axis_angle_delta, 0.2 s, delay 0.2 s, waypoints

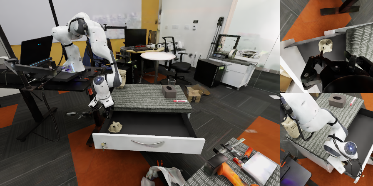R 444 -311 -28, 1 24 -97, 8 97 24, 88. Camera 817 -1062 598, -15 87 -47, 99 17 0

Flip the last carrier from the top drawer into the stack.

position: 0.8 -0.8 -3.8; rotation: -0.39 -0.86 0.34 4.7
